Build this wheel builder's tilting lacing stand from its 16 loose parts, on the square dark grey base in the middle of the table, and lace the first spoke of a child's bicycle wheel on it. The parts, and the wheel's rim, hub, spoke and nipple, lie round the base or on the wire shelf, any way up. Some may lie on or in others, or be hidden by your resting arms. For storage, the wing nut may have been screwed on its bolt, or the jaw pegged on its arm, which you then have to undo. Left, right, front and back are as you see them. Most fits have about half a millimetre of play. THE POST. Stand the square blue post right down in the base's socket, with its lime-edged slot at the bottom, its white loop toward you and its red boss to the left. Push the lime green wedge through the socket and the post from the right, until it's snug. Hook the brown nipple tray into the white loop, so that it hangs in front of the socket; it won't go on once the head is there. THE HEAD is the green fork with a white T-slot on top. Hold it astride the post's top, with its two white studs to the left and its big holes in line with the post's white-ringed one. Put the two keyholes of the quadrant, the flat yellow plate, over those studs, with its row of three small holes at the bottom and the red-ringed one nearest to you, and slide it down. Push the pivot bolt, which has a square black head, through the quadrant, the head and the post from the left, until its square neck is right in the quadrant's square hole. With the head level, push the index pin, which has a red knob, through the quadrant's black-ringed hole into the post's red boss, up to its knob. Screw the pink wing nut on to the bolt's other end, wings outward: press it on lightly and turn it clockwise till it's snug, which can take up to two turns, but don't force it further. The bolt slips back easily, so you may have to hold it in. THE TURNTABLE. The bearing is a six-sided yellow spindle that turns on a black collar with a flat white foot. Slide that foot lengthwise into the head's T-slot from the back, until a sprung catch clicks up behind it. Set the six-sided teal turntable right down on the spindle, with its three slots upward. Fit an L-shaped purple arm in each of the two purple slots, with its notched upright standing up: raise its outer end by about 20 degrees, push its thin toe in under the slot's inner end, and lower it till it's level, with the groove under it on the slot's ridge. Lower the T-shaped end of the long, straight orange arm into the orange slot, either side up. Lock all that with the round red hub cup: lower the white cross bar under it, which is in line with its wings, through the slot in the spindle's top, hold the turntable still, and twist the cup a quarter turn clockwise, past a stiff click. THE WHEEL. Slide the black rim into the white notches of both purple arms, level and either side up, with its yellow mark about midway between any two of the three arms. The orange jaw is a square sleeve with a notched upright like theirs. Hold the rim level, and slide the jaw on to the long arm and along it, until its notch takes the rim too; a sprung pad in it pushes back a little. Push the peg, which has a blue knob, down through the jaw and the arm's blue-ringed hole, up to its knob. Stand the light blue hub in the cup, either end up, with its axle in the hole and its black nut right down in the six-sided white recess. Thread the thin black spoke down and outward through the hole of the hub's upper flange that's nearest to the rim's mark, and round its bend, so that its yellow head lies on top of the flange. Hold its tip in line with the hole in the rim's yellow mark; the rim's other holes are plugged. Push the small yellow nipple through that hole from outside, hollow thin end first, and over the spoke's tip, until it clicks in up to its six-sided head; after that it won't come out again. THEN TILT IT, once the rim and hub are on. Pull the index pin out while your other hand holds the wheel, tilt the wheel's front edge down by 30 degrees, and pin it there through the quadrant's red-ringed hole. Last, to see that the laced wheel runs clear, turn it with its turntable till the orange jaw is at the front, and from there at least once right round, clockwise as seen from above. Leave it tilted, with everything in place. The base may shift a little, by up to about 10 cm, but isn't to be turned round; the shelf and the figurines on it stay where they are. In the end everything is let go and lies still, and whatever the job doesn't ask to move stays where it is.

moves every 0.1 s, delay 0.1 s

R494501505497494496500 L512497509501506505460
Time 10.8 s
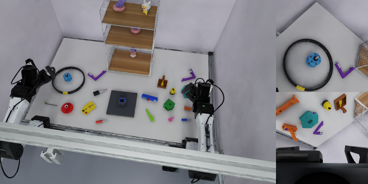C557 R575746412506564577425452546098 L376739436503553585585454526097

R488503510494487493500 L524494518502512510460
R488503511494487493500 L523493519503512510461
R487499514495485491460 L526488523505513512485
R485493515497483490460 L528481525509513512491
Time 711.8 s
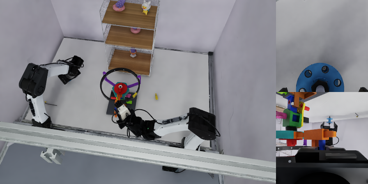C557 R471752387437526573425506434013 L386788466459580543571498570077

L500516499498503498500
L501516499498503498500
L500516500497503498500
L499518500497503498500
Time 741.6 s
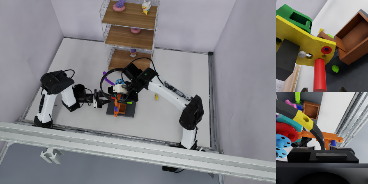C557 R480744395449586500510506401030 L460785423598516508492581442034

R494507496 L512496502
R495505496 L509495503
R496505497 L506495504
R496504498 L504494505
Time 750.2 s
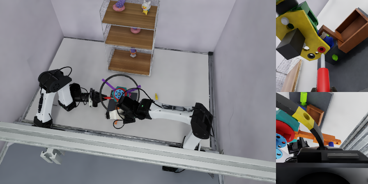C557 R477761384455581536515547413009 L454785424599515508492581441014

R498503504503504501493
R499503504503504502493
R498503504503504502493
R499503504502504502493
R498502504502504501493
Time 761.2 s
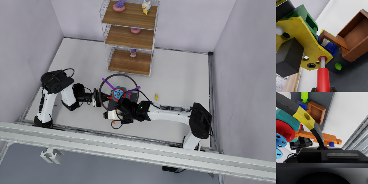C557 R475761385452578540511550414009 L459785424599514507492581442014

hold
hold
hold
hold
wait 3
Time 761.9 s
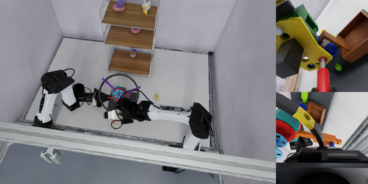C557 R475761385452578540511550414009 L460785424599514507493581442014

L503501500
L506502500499499501490
L509501499
L510501499
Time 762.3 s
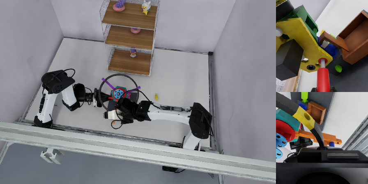C557 R475761385452578540511550414009 L461785424599514507493581442014

L508501500
L507501500
L507501499
L508501499
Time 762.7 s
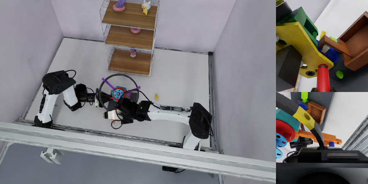C557 R475761385452578540511550414009 L463785424599514508493581442014

L507501499
L506501499
L504501499
L504501499
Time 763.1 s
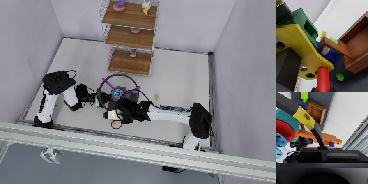C557 R475761385452578540511550414009 L464785424599514508493581442014

L504501499
L504501499
L503501499
L503501499
R500499500500500500516 L503501499500501500516
R500500500500500500516 L503501499500501500516
R501500500500501499514 L502501499500501500515
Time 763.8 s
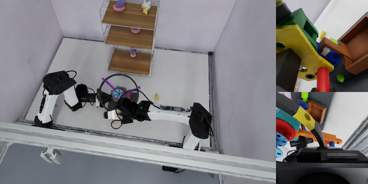C557 R472759386449576540510552415016 L465784423599514507493581442022

R514515497496503493500 L498501501
R520522497495504490500 L496501503
R521523497495505489500 L496500502
R521523497495504489500 L497500502
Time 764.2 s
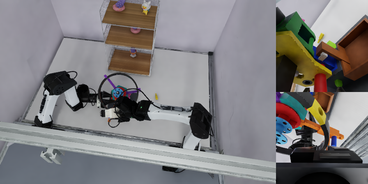C557 R469756386443572541509554417023 L466785423599515506492581442029

R521522497495504489500 L497500502
R519521497496503490500 L497500502
R517518498497503491500 L497499501
R514516499498502492500 L498499501
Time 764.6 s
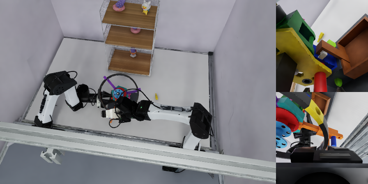C557 R471757385446575540509552415023 L465785423599515507492581442029

R512513500499502494500 L499498499
R508510501500501495500 L499498499
R505506501 L499498499
R502502502
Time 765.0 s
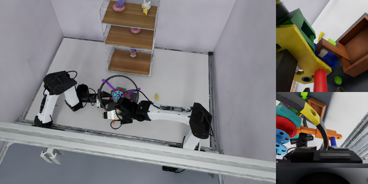C557 R474760385451578539511550414023 L465785423599515507492581441029

R501501502
hold
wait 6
R504486500501503502500 L489499500497500501500
R509472498502506504500 L476499500495500502500
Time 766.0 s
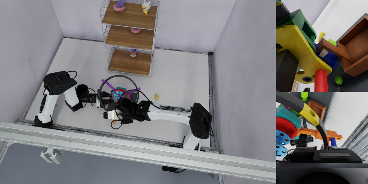C557 R474761385452578540511550414023 L464785423599515507492581441029

R510467497502506505500 L473498499494500502500
R503453502503509511500 L479495504492498501500
R493444505504510517500 L487496506489497502500
R486446505504509519500 L492500505488497503500
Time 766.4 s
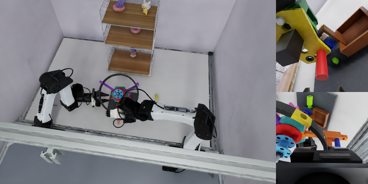C557 R479756386456577545505553415023 L457785425598517510493578437029

R482443508505511523500 L493502508485495504500
R479436515507514528500 L493504509483494504500
R477428520509517533500 L493506512480492505500
R478433517507515534500 L492507516478490506500
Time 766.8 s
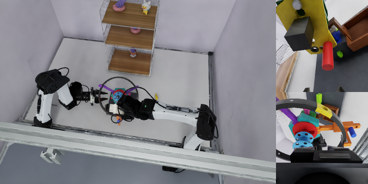C557 R477745392452566558485559420023 L454785428597521513495568427029

R481444513504514532508 L491506520476487506500
R482449511503513532508 L490505523475485506500
R484449510503512532505 L489504525474484505500
R485449510503512533500 L489503526474483505500
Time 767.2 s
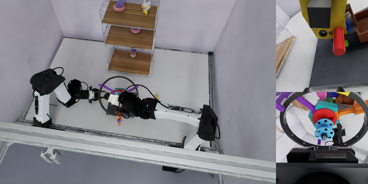C557 R475736397451553569462558428031 L451787432594528518501554416029

R488450508503511533500 L488503525474483505490
R490451507502510534500 L487502523474483505490
R492454505502509534500 L486502522475482504493
R494458504502508533500 L484503521475482504500
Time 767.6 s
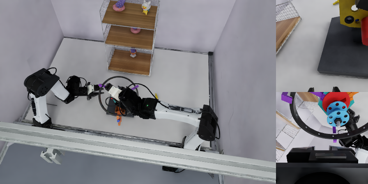C557 R474726402451537579439550439031 L447787438590536525513534407020

R497464504502508533500 L484505521475482503500
R498469503502508533500 L483505521476481503500
R500474503501508534500 L483505520476481502500
R502475502502507535500 L482504518477481502500
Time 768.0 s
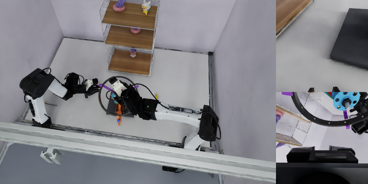C557 R475719406455523586421535450031 L441789444584544531529513405020

R498481498501503526500 L481503517477481502500
R495486494500498516500 L480502516478480502500
R492487493500495511500 L480501515478480502500
R490490491499493508500 L480501514479480502500
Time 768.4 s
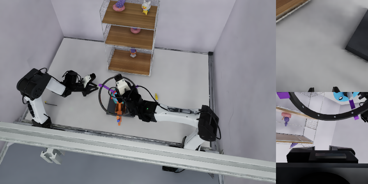C557 R477717408460514591412521458031 L435791448577553535545494411020

R490491491499493507500 L479501513479479502500
R490492491499493506500 L478501512479479502500
R490492491499493505500 L477500510479479501500
R490492491500493505500 L476499509479478501500
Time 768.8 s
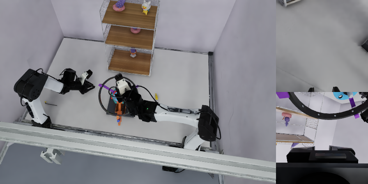C557 R477716408461513591411520459031 L429792451569561538561478424020

R490492491500493505500 L475499508480478501500
R490493492500493504500 L476498506480478502500
R492496494500494503500 L475498505481478502500
R494499495500496501500 L475497504481478502500
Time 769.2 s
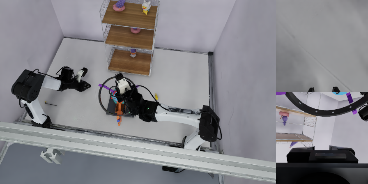C557 R476714407457512590412516456031 L421793452561569539575465444020

R496501497 L474496502481477501500
R498501498 L473496500481477501500
L473495499482477502500
R501502501 L473495497482477502500
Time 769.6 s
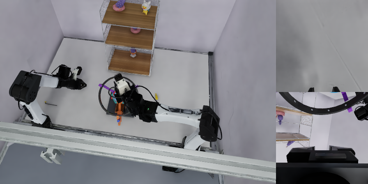C557 R475714406454511588413515453031 L413794452551577538586457471020

R501502501 L473494496482476502500
R501502501 L472493495482476502500
R501502501 L472493493483476503500
R501502501 L472492491483476503500
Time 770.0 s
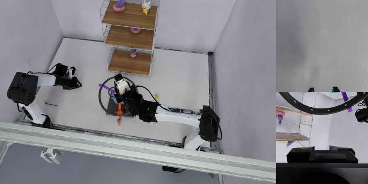C557 R475714406454511588413515453031 L406793452544583536589455495020

L472492489483476503500
R501502501 L471491488483475503500
L471490486483475503500
L471490484483475504500
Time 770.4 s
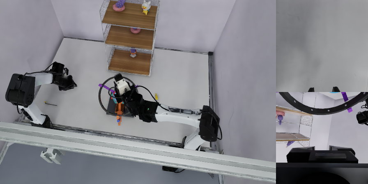C557 R475714406454511588413515453031 L398792449535588532588457522020

L472489482484475504500
L472489481484475504500
L472488479484475505500
L471487478484475505500
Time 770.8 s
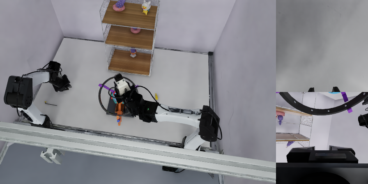C557 R475714406454511588413515453031 L390790444526593526578464551020

L472488477484475506500
L472488475484474506500
L472489472484474506500
L472490471484474506500
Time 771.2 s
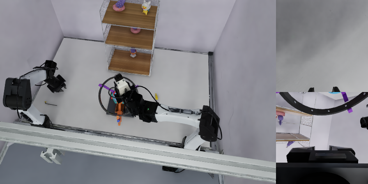C557 R475714406454511588413515453031 L384788440519596519567473569020

L472489469485474507500
L473489468485475508500
L475488468485475508500
L475487468486476508500
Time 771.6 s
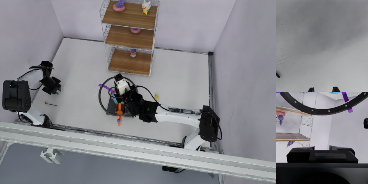C557 R475714406455511588413515453031 L376787432511599510546486588020

L481489475489482507500
L482490476490483507500
L484491477490485506500
L484491479491486506500
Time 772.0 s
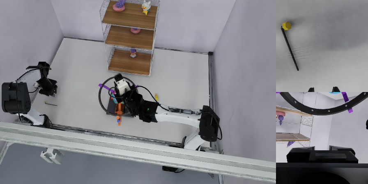C557 R475714406455511588413515453031 L372785428506600505530493595020

L486494480491488506500
L489497482492491505500
L491499483493493505500
L491501483493494505500
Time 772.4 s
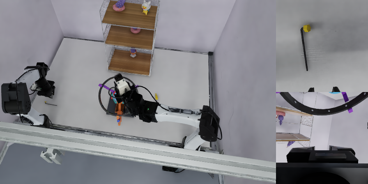C557 R475714406455511588413515453031 L369785426504600502521497598020

L491503481493495505500
L491505479492495504500
L492504481492496504500
L493502484494498504500
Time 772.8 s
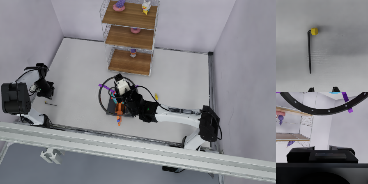C557 R475714406455511588413515453031 L368786424503600501516499599020

L495500486494499504500
L495500487494500503500
L496499487495500503500
L496499487495500503500
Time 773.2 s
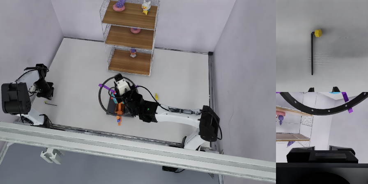C557 R475714406455511588413515453031 L368787423503600500515500599020

L496499488495500503500
L497500489495500502500
L499500492496500501500
L500500495
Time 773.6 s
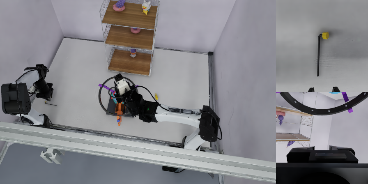C557 R475714406455511588413515453031 L367786421500600497514503599020

hold
hold
hold
L501500502
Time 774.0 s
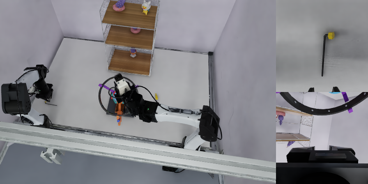C557 R475714406455511588413515453031 L367787420500600494514506599020

L501500502
L501500502
hold
L500500502
L501500502
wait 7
L498511505503502500500
L496519508504504500500
L496525508505505500500
L496522507504506500500
L496519504503504500500
L497515502502503500500
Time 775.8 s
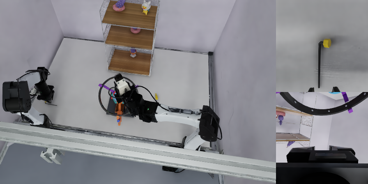C557 R475714406455511588413515453031 L366792421500600497517503599020

L497515499
L498514497
L498512497500501500500
L498511496499501500500
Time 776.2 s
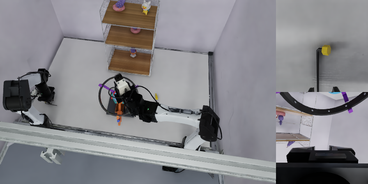C557 R475714406455511588413515453031 L366796421500600497517503598020

L498511495
L498511494498501500500
L498509494
L498506496
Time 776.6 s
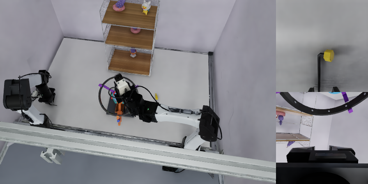C557 R475714406455511588413515453031 L366799420500600496517504598020

L498504497
L498503497
L498503496
L498503496
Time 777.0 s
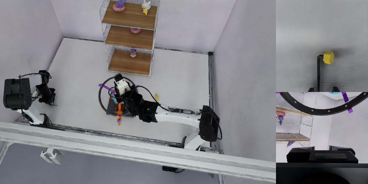C557 R475714406455511588413515453031 L366799421500600496517504598020

L499502497
hold
hold
L499500499500500500480
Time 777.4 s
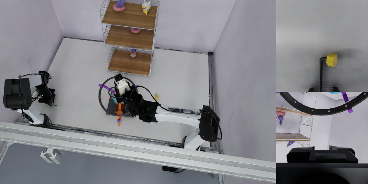C557 R475714406455511588413515453031 L366800420500600496518504598020

L499500498500500500480
L499499497499500500490
L500499497
L500499497
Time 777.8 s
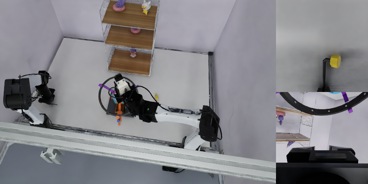C557 R475714406455511588413515453031 L366800421500600497519503598002

L500499497
L500499497
L500499497
L500499497
L500499497
L500499497
L500499498
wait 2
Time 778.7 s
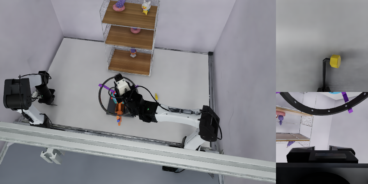C557 R475714406455511588413515453031 L366800419500600495519505598002

L499500503
L499500504
L499500504
L500500504
L500500504
L500500504
L500500504
L500500503
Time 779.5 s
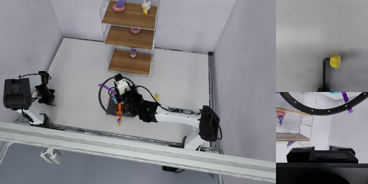C557 R475714406455511588413515453031 L366800419500600495518505598002

L500500502
hold
hold
R503498500499499506491 L501485498499503501498
R507496499498498513491 L502470497498505501498
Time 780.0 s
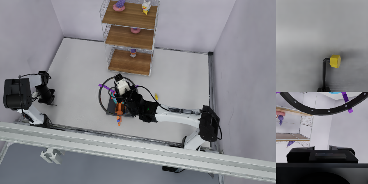C557 R475714406455511588413515453029 L366800419500600495518505598002

R507495499498498514493 L502467497498505501498
R512492499498498516500 L506464511502511502498
R516487501499499518500 L511468518505516503498
R515487501499500515500 L511477516503515503498
